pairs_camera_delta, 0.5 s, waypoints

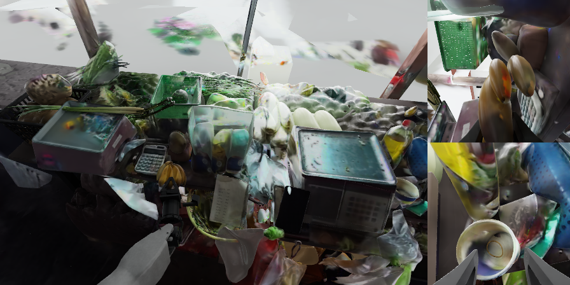R 687 140 676, 26 -11 96, 94 25 -23, 44. L -163 152 821, -10 -74 67, -2 67 74, 24. Base. Head 10 47. Camera 685, 1 -69 -73

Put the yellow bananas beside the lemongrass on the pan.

R: position x=+0 y=+0 z=+0 grip=-1 | L: position x=+3 y=+0 z=-1 rotation rx=+0.3 ry=+0.2 rz=+0.1 grip=-3 | base forward=+0 left=+0 turn_left=+0.0
